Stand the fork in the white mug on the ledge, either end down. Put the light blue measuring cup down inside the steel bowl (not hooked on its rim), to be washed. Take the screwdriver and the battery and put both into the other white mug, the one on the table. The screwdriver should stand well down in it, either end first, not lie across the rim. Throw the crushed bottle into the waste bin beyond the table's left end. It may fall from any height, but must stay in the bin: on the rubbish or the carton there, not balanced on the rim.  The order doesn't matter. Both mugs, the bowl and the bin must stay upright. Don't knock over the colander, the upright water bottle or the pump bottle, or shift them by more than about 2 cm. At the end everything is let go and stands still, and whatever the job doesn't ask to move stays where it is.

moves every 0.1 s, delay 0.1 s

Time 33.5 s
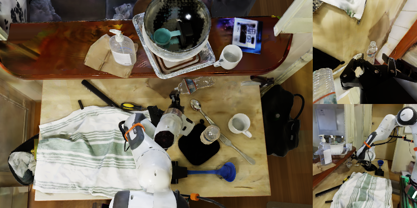C575 R521841341522575562473444578071e491721230

R498502517504502501500
R498500516504502501500
R499498515503501500500
R500497515503501500500
R501497514503501500500
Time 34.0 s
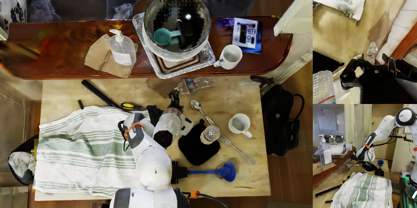C575 R521842342523575562474443578071e491722232

R500498512
R500500508
R501501504
R502501501
R502500499
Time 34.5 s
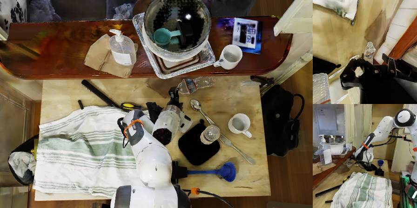C575 R521841346523573564475441577071e491724233

R502499498
R501499498
R500499499
R499499499
R499499499
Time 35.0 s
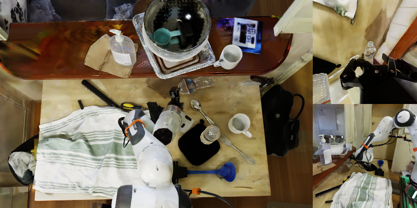C575 R521842346523573564475441577071e492724234

R499499499
R499499499
R499499499
R503510508
R507520518
R510531527
